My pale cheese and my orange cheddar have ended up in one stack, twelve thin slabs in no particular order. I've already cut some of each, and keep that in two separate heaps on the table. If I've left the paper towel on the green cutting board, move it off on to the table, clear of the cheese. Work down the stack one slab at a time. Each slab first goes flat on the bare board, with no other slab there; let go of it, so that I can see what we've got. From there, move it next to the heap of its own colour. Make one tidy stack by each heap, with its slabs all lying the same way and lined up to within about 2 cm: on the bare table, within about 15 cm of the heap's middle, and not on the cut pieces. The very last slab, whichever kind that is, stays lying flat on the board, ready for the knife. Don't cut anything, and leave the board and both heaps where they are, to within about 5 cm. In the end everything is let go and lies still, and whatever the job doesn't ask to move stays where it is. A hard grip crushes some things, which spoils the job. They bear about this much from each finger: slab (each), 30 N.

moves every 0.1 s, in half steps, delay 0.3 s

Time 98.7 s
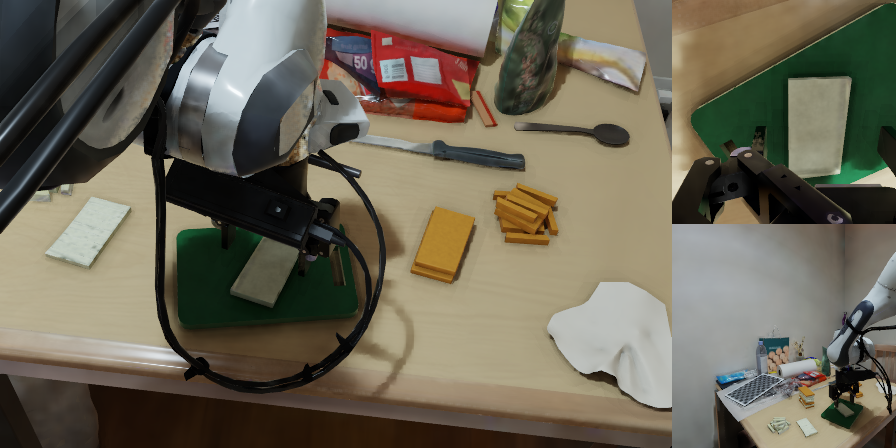C549 R492679391499600498406500535082e462538307

R506512516
R504512515
R503512510
R501512507
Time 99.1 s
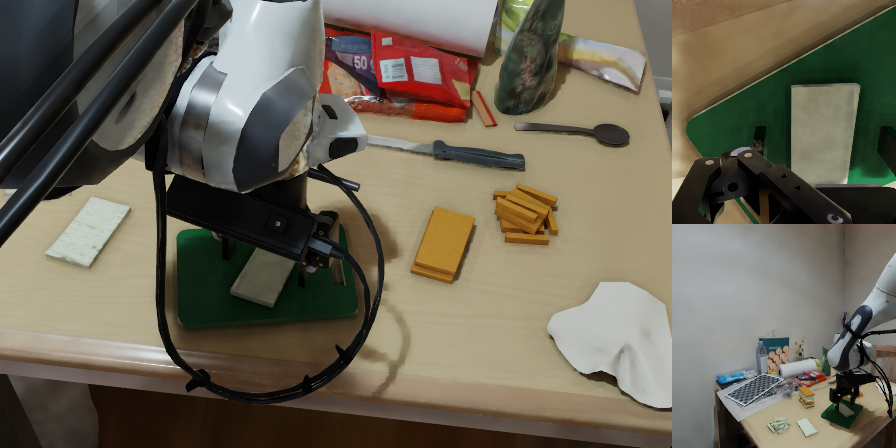C549 R493682391500600498406501535082e462540308

R501508504
R500504503
hold
hold
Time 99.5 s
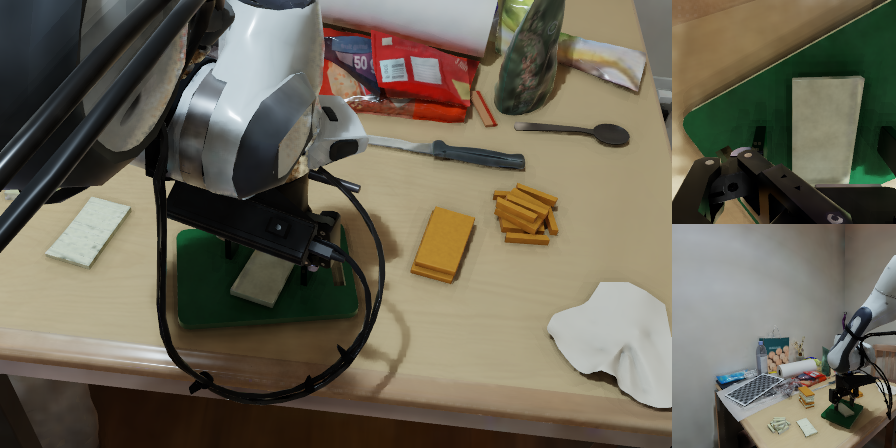C549 R493683392501600500406501535082e462541309

R497496500
R497498500
R496498498
hold
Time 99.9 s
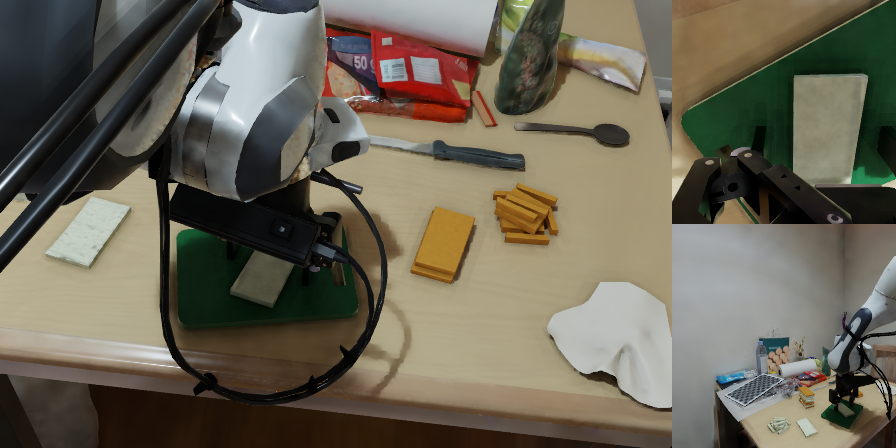C549 R494684392500600500406500534082e463541309

hold
hold
hold
R499498498497500500460
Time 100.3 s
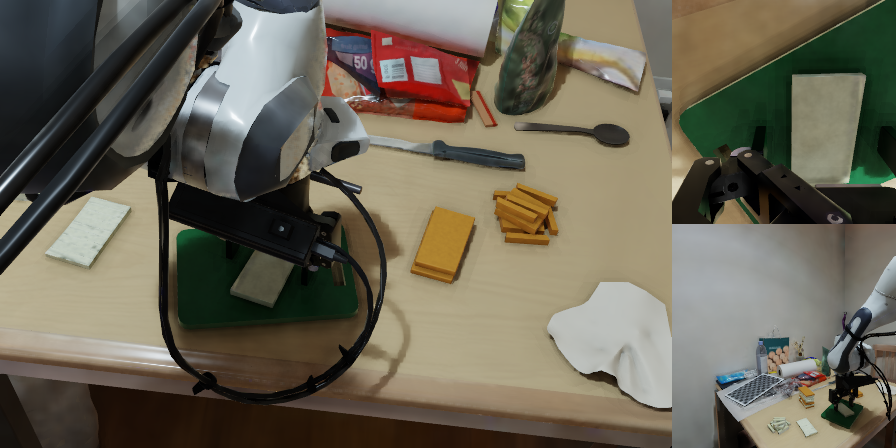C549 R493684392500600501406500534082e463541309

R499498498497500500460
R499498498497500500460
R500498497497500500463
R500498497497500500473
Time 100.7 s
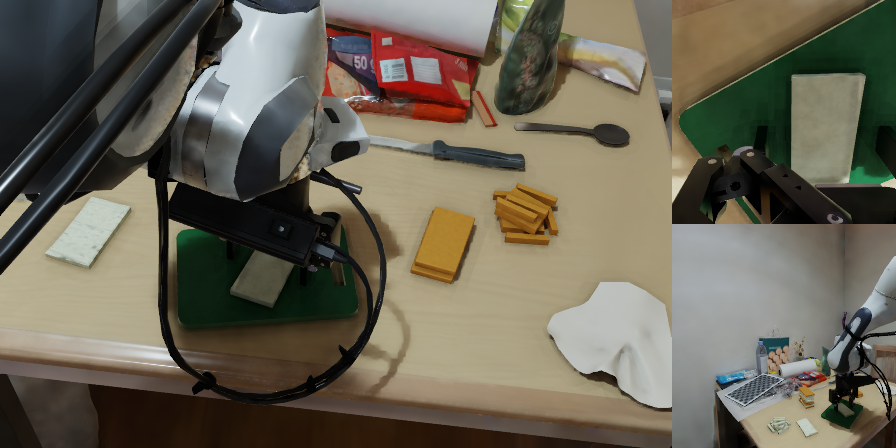C549 R493684392500600501406500535074e463541309

R500498497497500500484
R500498497499500498486
R500498497499500498487
R500498497500500500487
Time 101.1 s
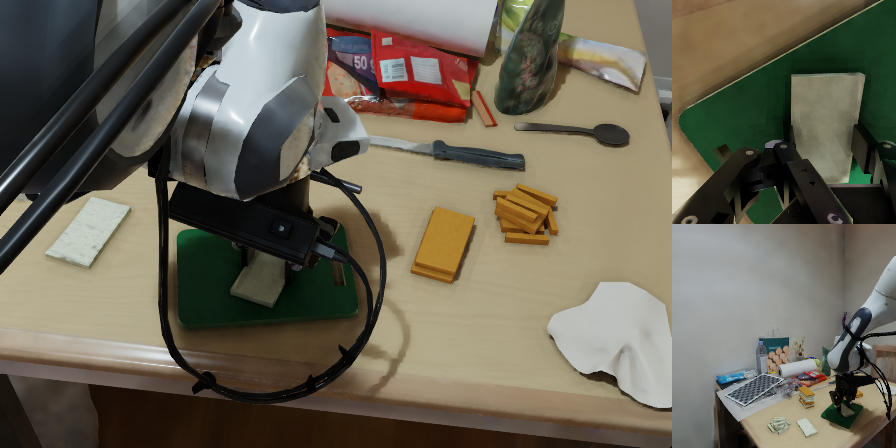C549 R493684392500600500406500534045e463541309

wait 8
R500482497
R499466498
R468444506
R438428513
R389442523
R353462527
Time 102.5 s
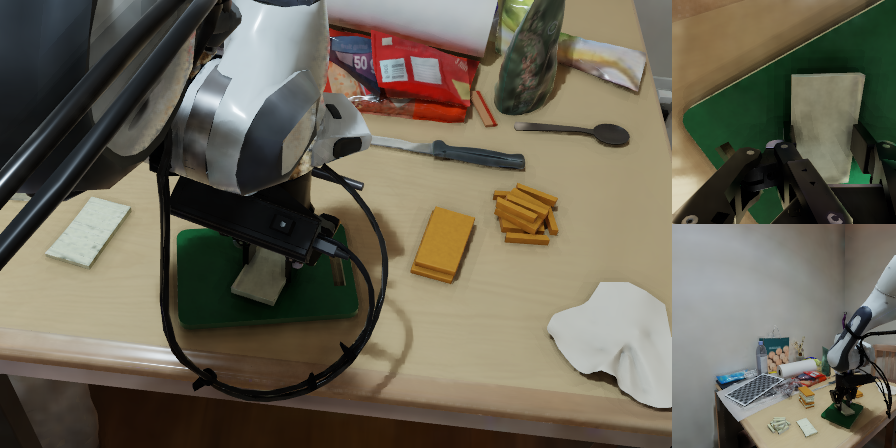C549 R493682392500600500406500535044e462540308

R333486528
R330500527499502498490
R344506529
R361506530
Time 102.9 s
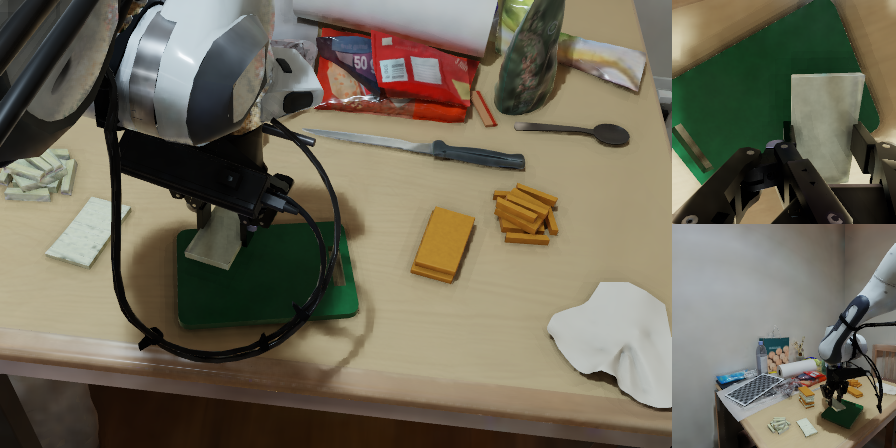C549 R478673397499600500406499533044e456536306

R391518531
R410534533
R446554529
R474572525
